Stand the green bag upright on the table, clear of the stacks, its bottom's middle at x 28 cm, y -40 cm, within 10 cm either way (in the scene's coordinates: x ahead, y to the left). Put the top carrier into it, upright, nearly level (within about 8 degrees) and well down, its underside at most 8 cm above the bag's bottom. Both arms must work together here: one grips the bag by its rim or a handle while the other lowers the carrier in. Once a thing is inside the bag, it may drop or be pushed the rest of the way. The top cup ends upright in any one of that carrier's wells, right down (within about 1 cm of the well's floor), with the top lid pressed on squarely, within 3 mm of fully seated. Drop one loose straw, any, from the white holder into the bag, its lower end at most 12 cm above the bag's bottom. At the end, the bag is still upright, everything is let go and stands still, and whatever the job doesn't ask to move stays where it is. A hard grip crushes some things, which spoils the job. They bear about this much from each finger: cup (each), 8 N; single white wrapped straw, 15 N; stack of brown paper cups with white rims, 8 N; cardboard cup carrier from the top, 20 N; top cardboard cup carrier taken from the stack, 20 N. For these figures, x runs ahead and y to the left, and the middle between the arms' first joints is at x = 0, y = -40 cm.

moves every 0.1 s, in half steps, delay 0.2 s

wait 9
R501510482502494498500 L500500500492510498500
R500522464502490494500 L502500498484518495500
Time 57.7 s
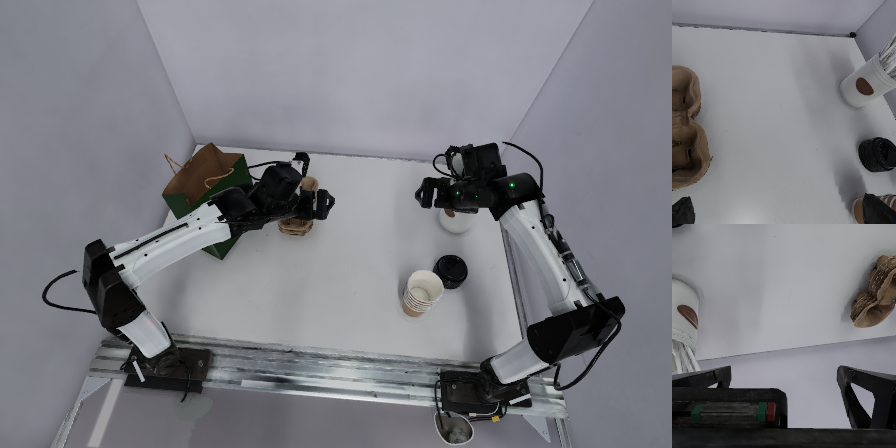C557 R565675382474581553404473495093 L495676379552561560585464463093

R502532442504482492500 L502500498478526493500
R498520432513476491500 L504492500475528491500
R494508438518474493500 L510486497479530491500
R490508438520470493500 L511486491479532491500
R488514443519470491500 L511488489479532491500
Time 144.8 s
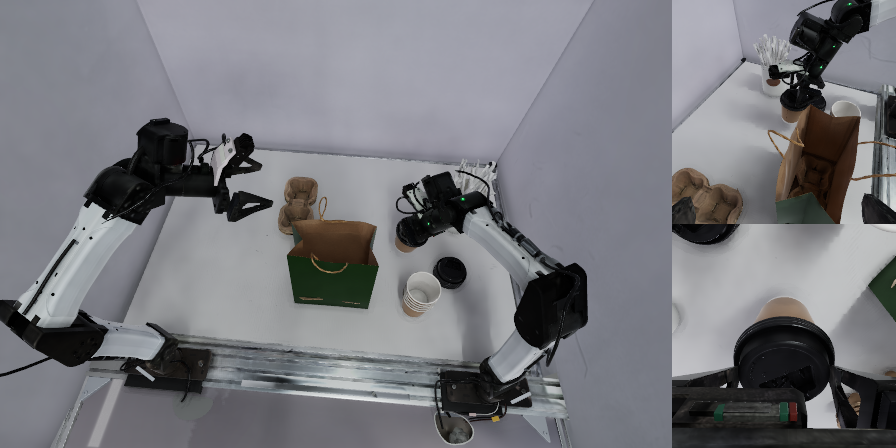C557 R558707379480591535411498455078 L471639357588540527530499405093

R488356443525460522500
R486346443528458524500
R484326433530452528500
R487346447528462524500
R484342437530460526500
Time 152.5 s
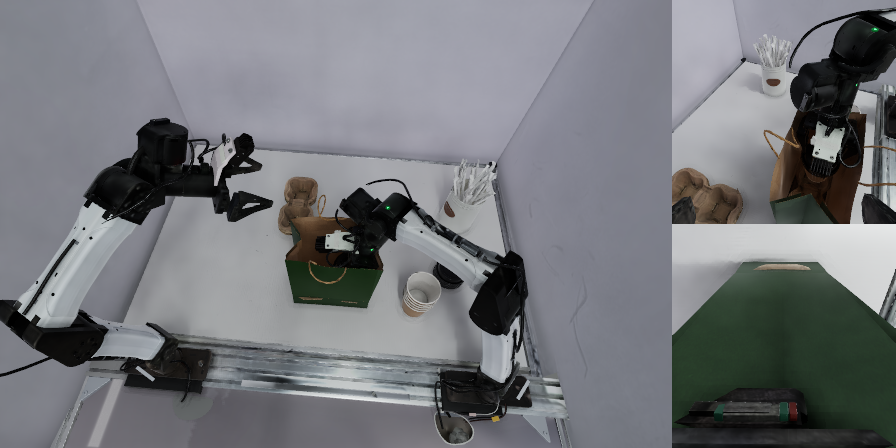C557 R512709349472596499493497400078 L471639357588540527530499405093

R508492502506500504500
R510494501506500504500
R512494499
R510490501
R508484502
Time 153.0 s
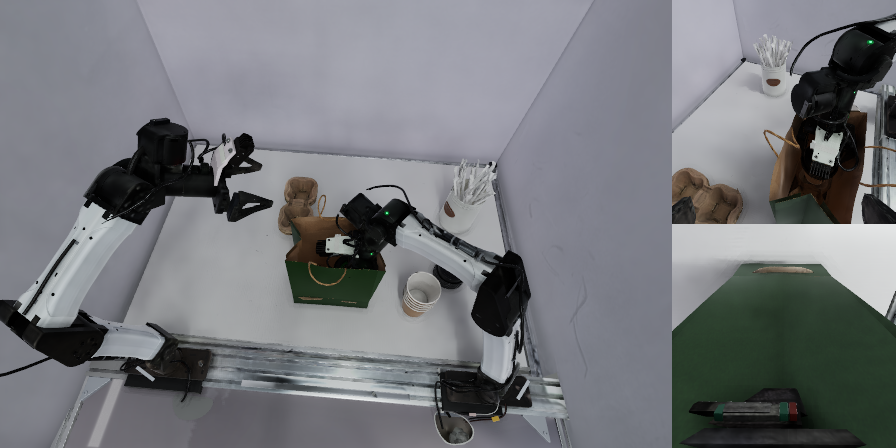C557 R512712349471596500493498400078 L471639357588540527530499405093

R508478502
R508478502
R510478501
R510478501504500502514
R508480502504500502508
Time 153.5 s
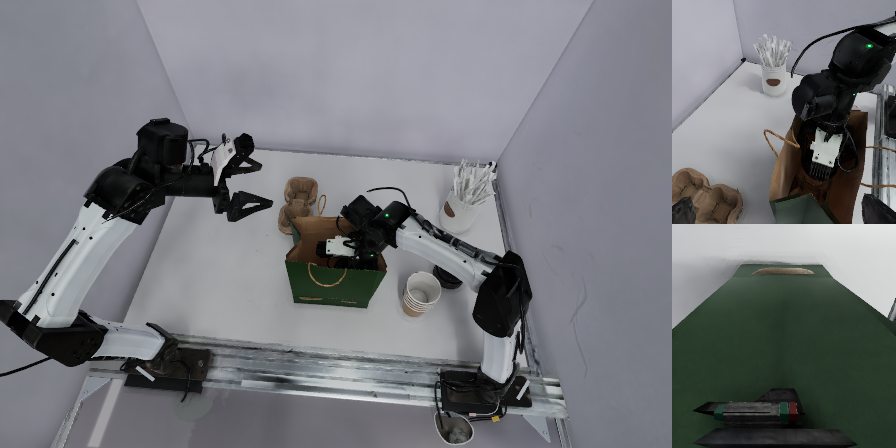C557 R512713349471596500493498400078 L471639357588540527530499405093

R508484502
R508492502
R506500500
R504506498
R504506498
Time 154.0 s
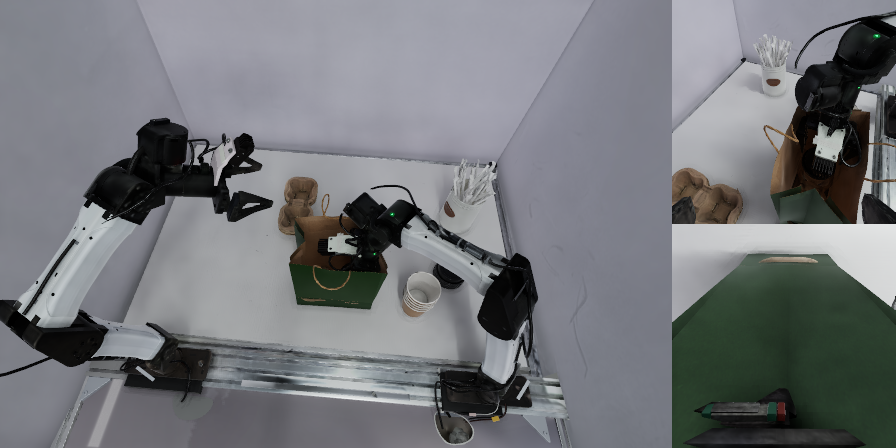C557 R513710350469595503493501400086 L471639357588540527530499405093

R504506498
R504506498
R504506498
R504506498
R502504498
R502504498
R502504498
R500504498
hold
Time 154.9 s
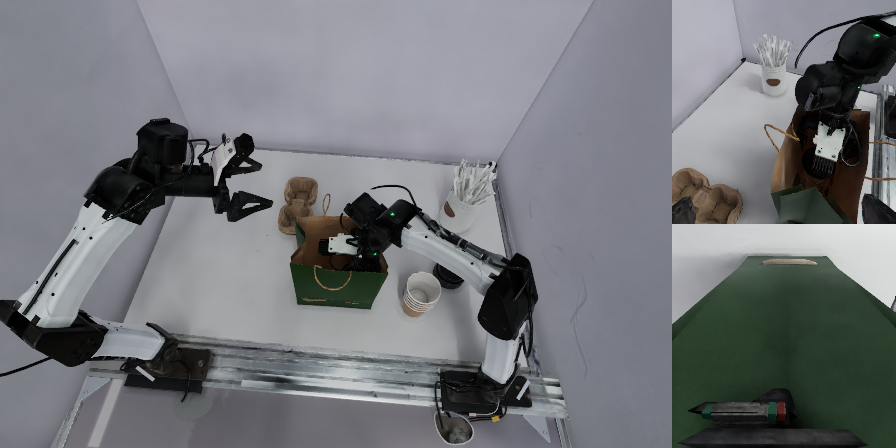C557 R513710349469595503493500400086 L471639357588540527530499405093

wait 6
R494476500
R490448503
R478410507500500502492
R465384512500500504492
R474376506499500510485
R492380496495500514489
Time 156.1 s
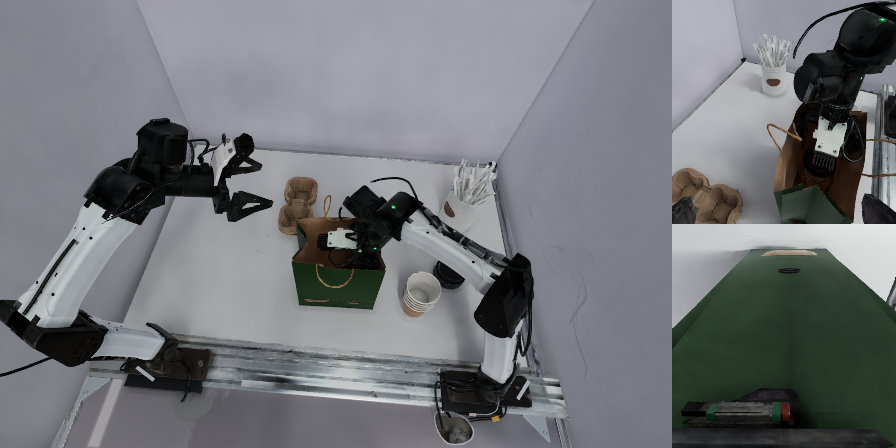C557 R512702351469595503493501400081 L471639357588540527530499405093

R513386483491500523484
R517382481492498533490
R525380484493498543483
R527368484497496552488
R533348478502494562492
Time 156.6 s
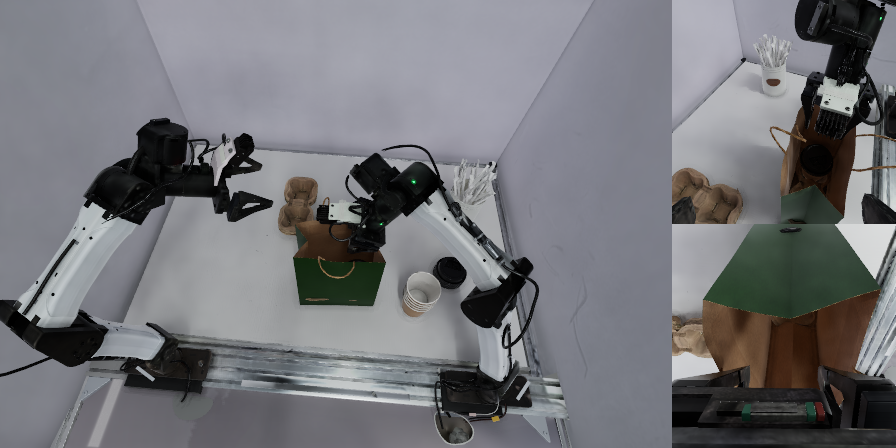C557 R511681353459591504491501400057 L471639357588540527530499405093

R534332474508492568500
R551352479510502564493
R564382490509512556493
R583424507509528544495
R596442524512542535500
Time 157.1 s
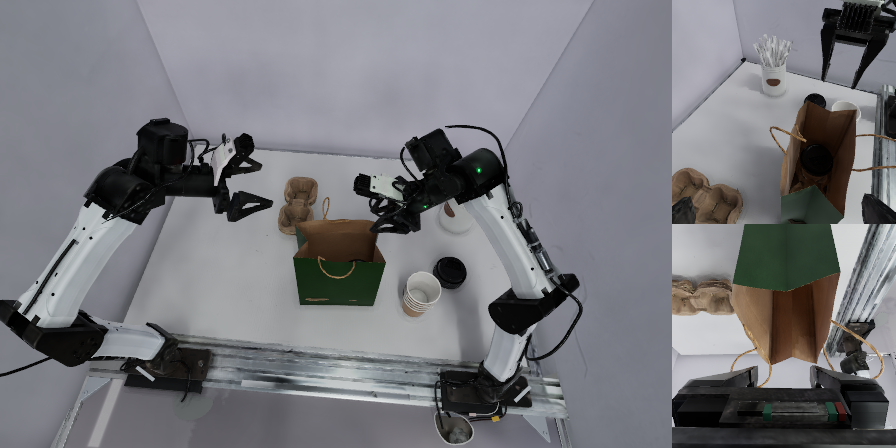C557 R523659352435576507486497401043 L471639357588540527530499405093

R592462536514550529500
R585470549518554527500
R562480558519556519500
R546488565521560509500
R535496576522564501500
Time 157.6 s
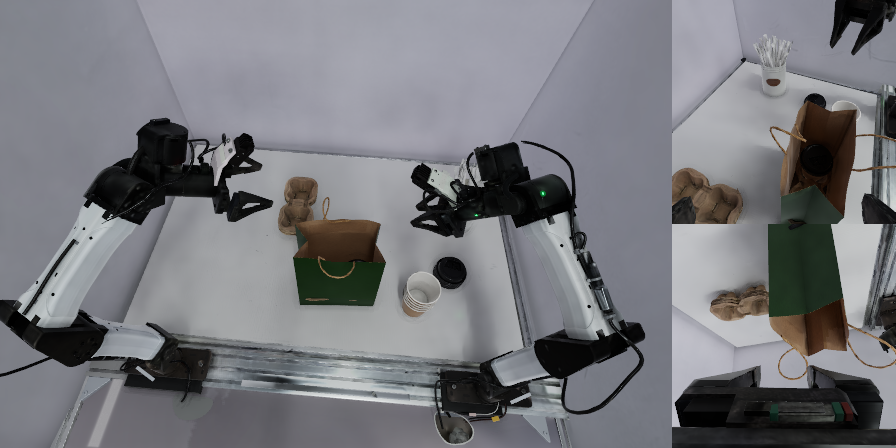C557 R545656355432568528457494410040 L471639357588540527530499405093

R535502582524568497500
R533506584524570497500
R533506586526572496500
R538504590528574496500
R540504594528574494500
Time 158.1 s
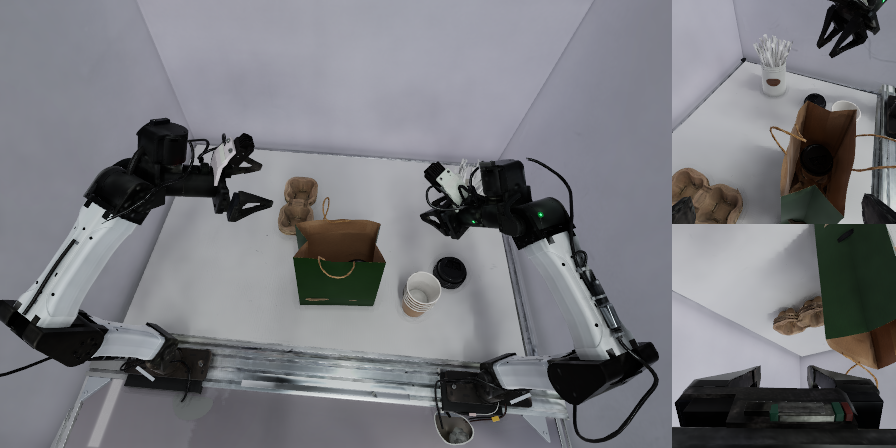C557 R555664365451570552427501431040 L471639357588540527530499405093

R544504598530576496500
R546508601530576496500
R544518600528576494500
R542520598526574494500
R537512588528574494491
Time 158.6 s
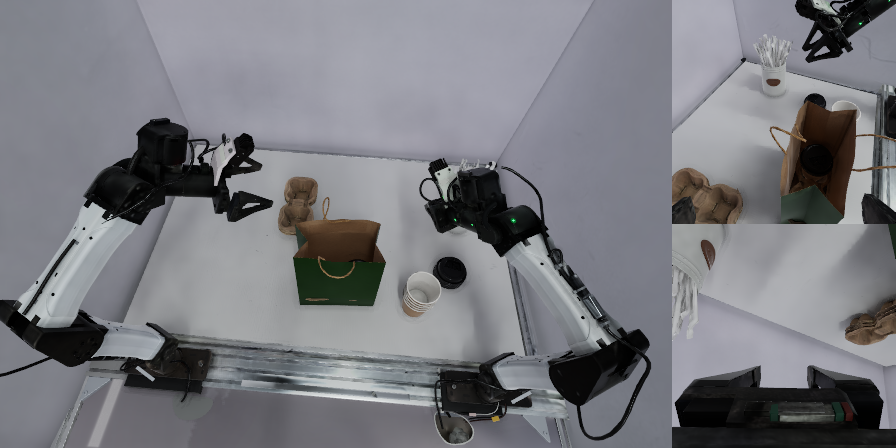C557 R564673377484570570407513466040 L471639357588540527530499405093

R537506578528576494491
R536502572528576494494
R536496570530578494500
R536488570534578494500
R538488564532578492500
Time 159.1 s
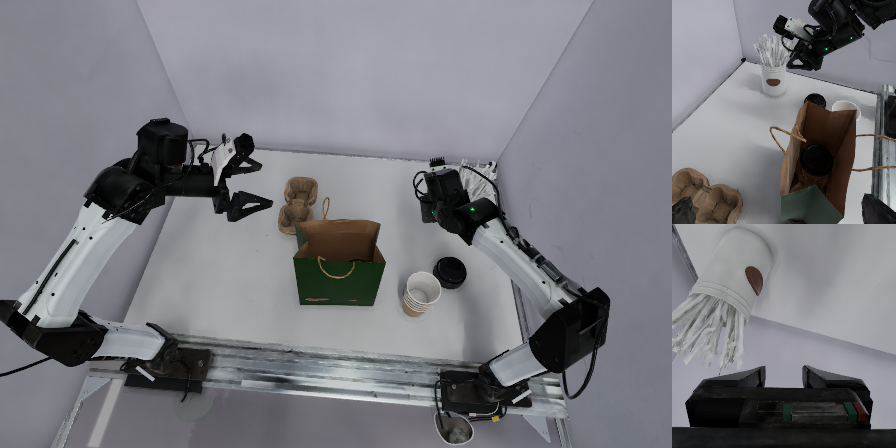C557 R572685389520567571403524505032 L471639357588540527530499405093

R542496558529578490493
R543504553525576488493
R545510547523576487495
R549514543521574485500
R546508529519564485500
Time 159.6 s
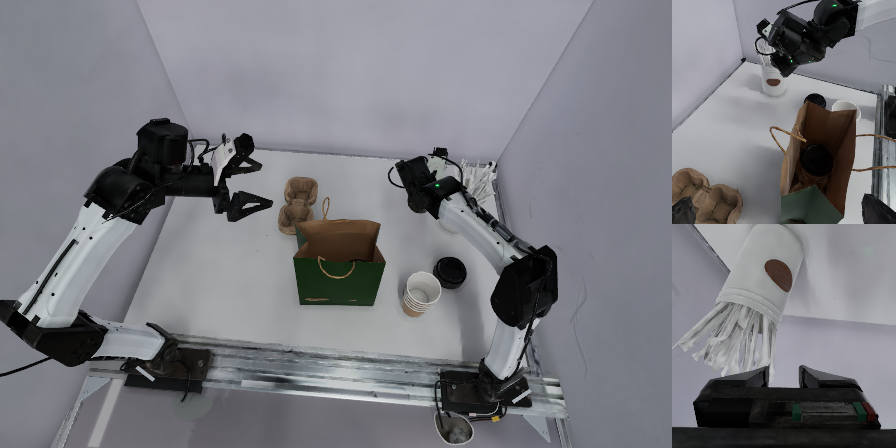C557 R578690402553559561416527546025 L471639357588540527530499405093

R547502517517554483500
R542488497513538485500
R532474492511524487500
R523470489509514489500
R516470495511508491500
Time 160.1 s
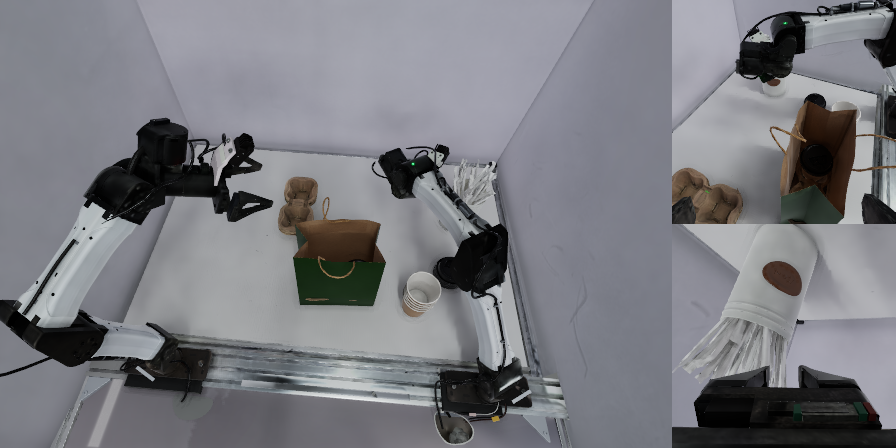C557 R583697408572554544435528571025 L471639357588540527530499405093

R512474501511506491500
R510476503511506491500
R508478504509504491500
R506482506508502494500
R502494504
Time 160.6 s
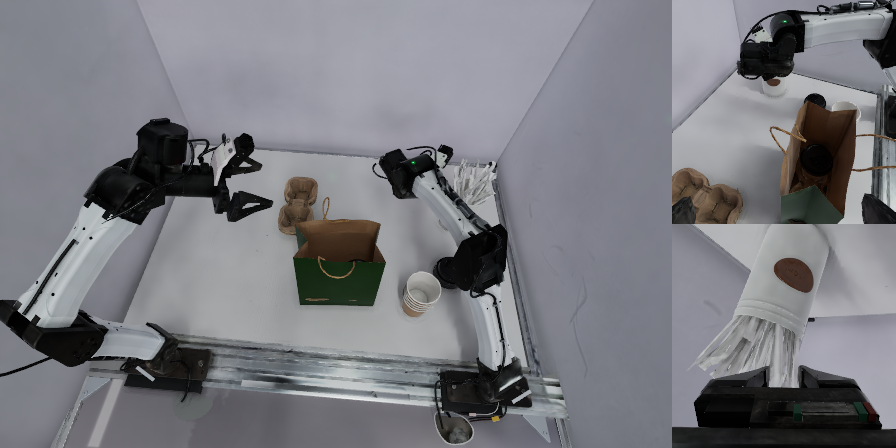C557 R585694406575551542439528574025 L471639357588540527530499405093

hold
hold
R498504502
R498506500
R498506500
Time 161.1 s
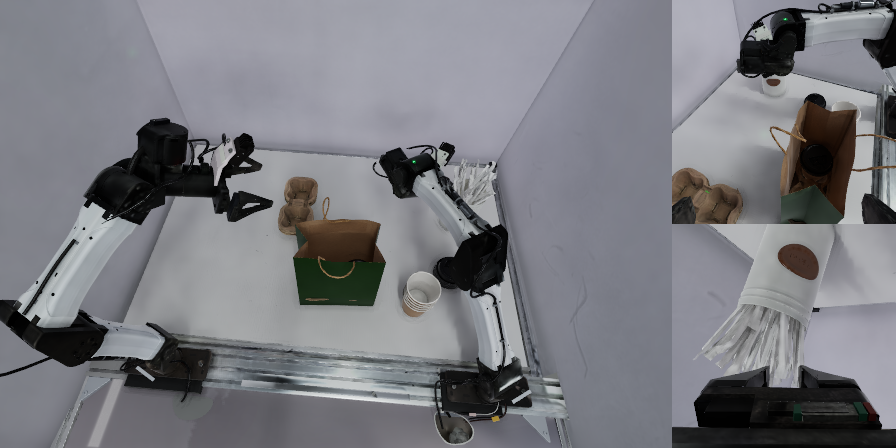C557 R585692407577548543440528575025 L471639357588540527530499405093

R498506500
R498506500
R498504500
R498506500
R498506500
R510512507
R523518515
R531522520
R535512522
R530500524506498506500
R523492523508498507500
R519482521508496507500
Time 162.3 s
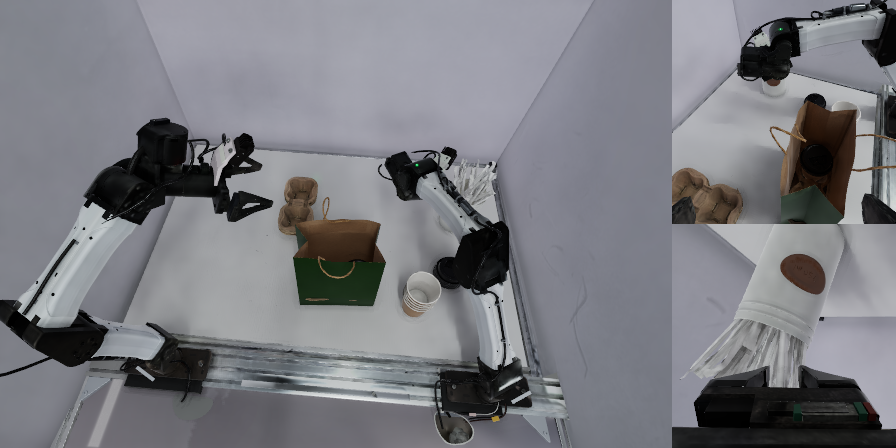C557 R591699409578548540442533575025 L471639357588540527530499405093

R519478521511496509500
R513476513509496509500
R504468508511496509500
R496460504511496509500
R494460502511496509500
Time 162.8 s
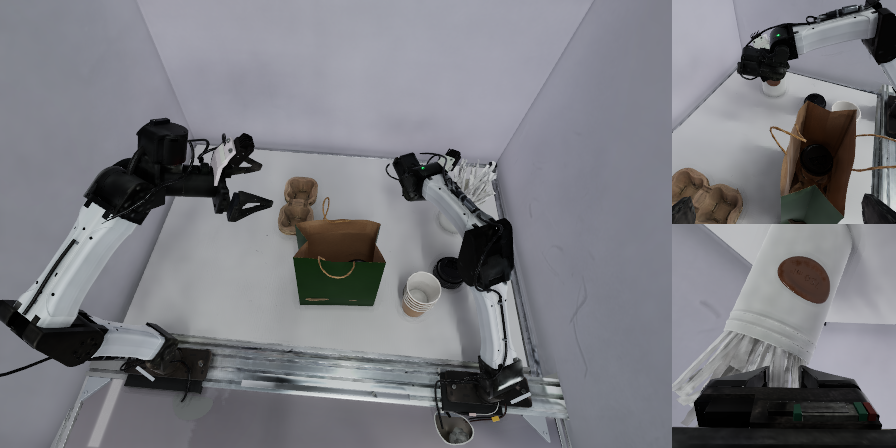C557 R596704412579547540442534574025 L471639357588540527530499405093

R494460500509498509500
R494460500509498509500
R494464500508498507482
R496470500506498506482
R496484500504498504490
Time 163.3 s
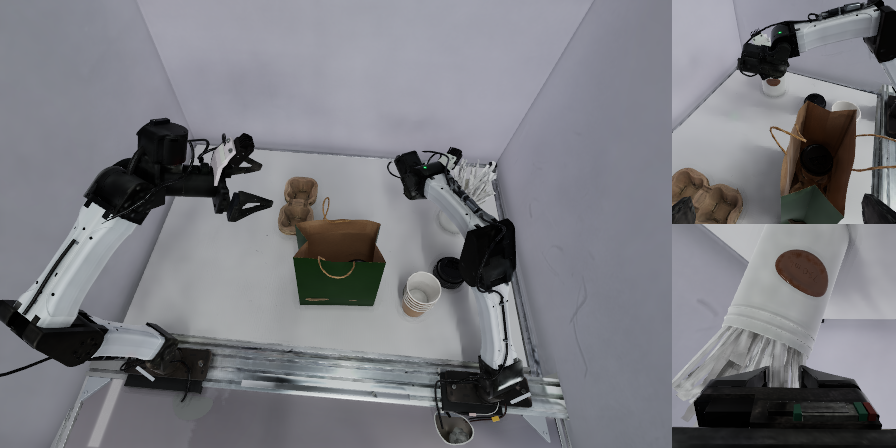C557 R595702412577548541441531575021 L471639357588540527530499405093

R496498502
R496508504
R498508502
R494492504
R488476505
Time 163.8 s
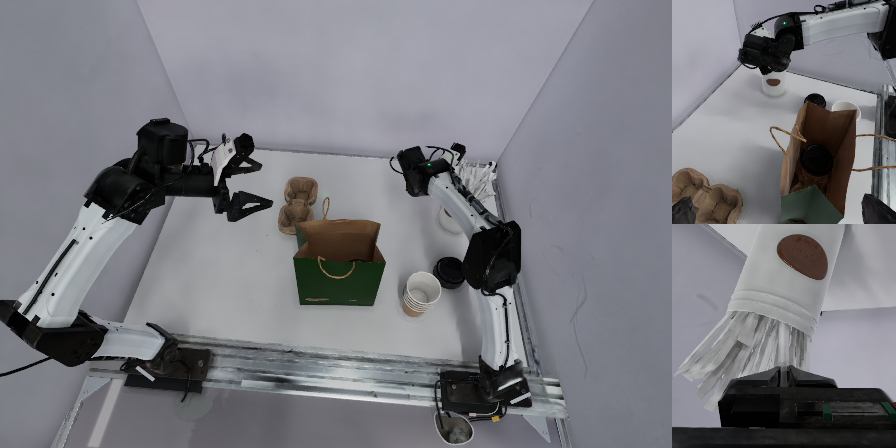C557 R595698412576549543440527575005 L471639357588540527530499405093

R484458505
R484460503494502496500
R484484497488502495500
R484502495484502493500
R489522489482502493500
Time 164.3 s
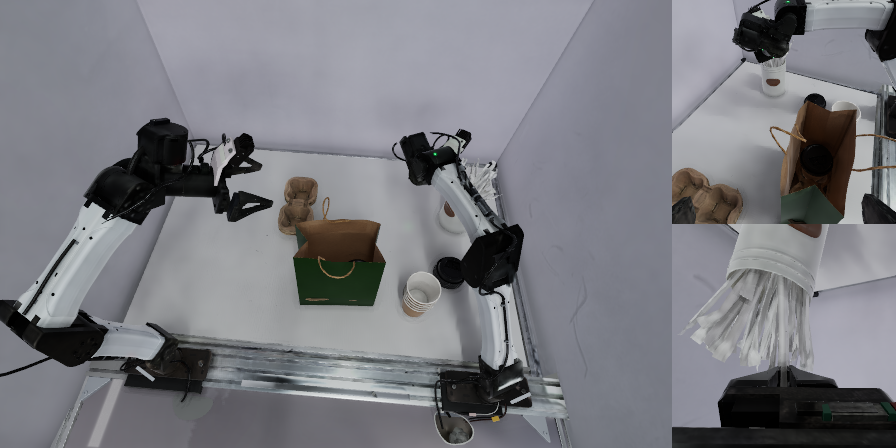C557 R594686415575548546439520577005 L471639357588540527530499405093

R493528486484502493500
R497536484483502491500
R497534490488502493500
R496534494490500493500
R496532494490500495500
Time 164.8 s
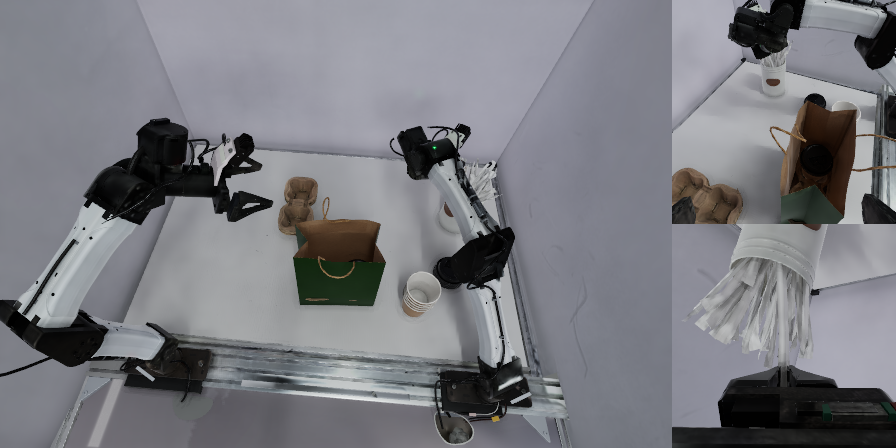C557 R593683414575549545440523576005 L471639357588540527530499405093

R496532494490500495500
R496516498496500496500
R500512498
R502510500
R504506500
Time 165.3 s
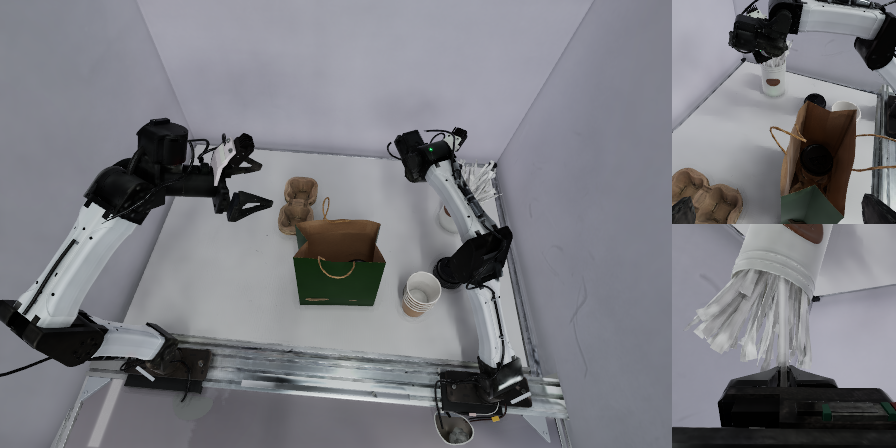C557 R592686414575549543440526575005 L471639357588540527530499405093

R502496502
R502496502
R502494502
R502494502
R502494502
R500494502
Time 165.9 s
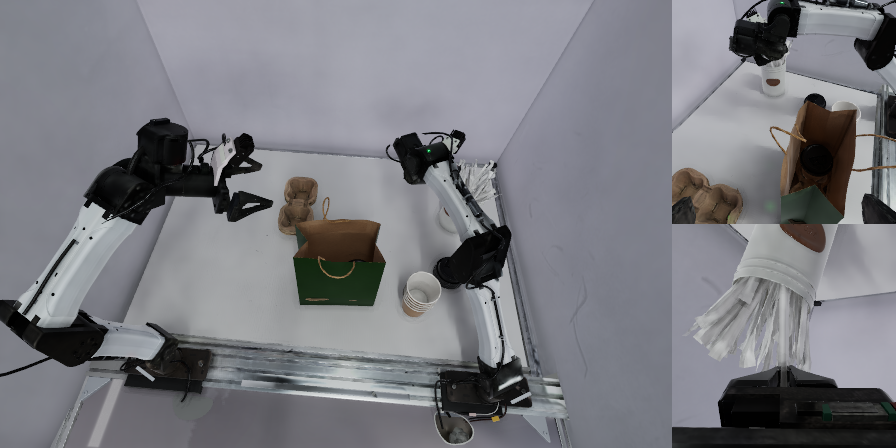C557 R592688413576549542440528575005 L471639357588540527530499405093

R500494502
R500494502
R500494502
R500496502
R500496502
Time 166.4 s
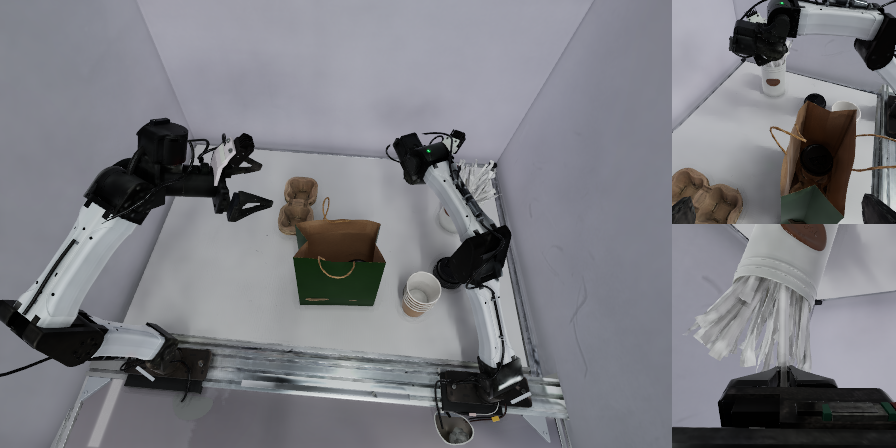C557 R592688413576549542440528575005 L471639357588540527530499405093

R500496500
R500496500
hold
R494478502496488500500
R488460505490476503500
R478434505484458505500
R470404506483444509500
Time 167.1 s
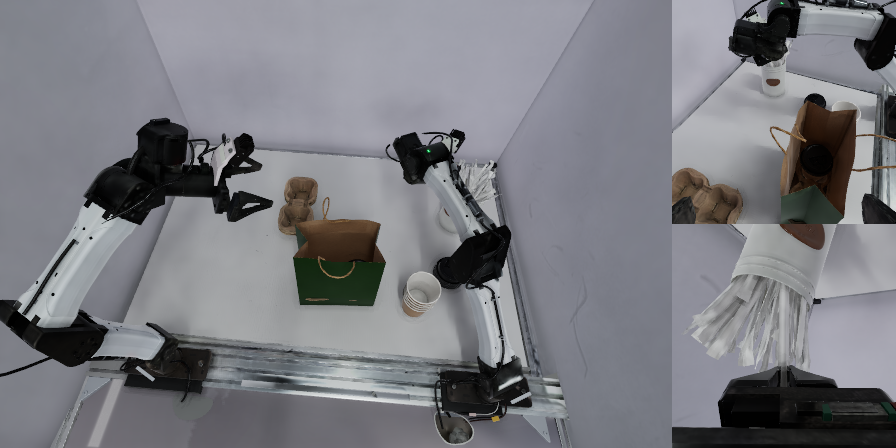C557 R592688414576549543439529574005 L471639357588540527530499405093

R464386506483436511500
R461382510485432511500
R451384515490430503500
R445378519496426494500
R440370510504426492500
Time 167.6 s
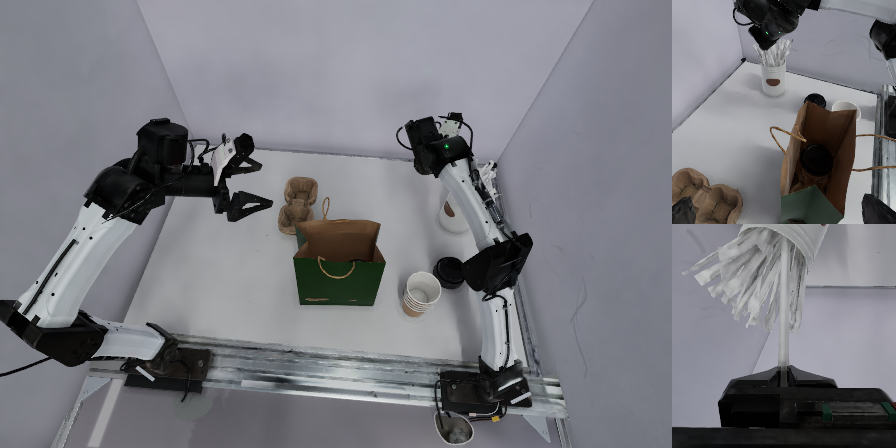C557 R587673415561554558421535550005 L471639357588540527530499405093

R434354500512424493500
R422358473516420505500
R411366451519414517500
R395386428516408529500
R381398419516402537500
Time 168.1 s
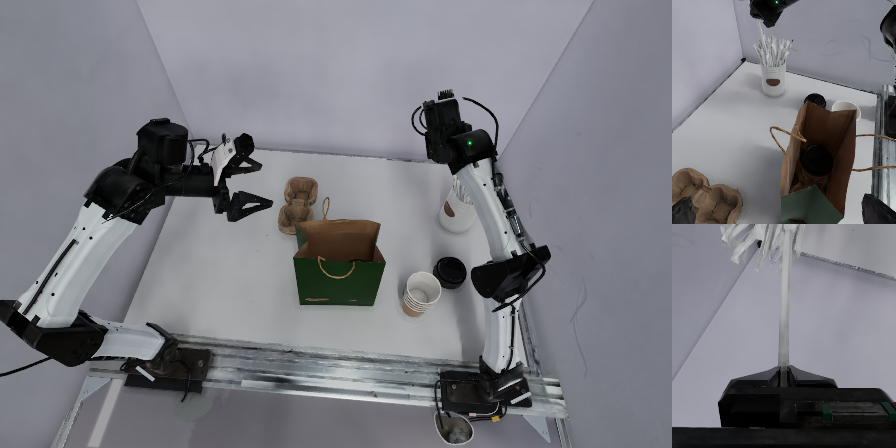C557 R578655416538553576410540517005 L471639357588540527530499405093

R371414418515398541500
R369430414513394541500
R376440407511394543500
R386440399513394545500
R405440388513394545500
